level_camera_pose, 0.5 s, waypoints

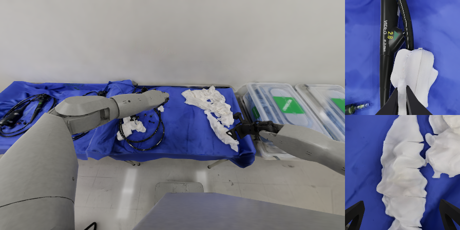R 385 650 303, -25 87 41, 85 0 53, 88. L -132 709 566, -32 84 44, 82 1 58, 9. Camera 783, -1 84 54, 100 1 0
R596662326475587541585500553088 L467677391468584544582501558009

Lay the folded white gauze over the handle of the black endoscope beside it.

R596663326474587542585500553090 L461676393464582544577500564000
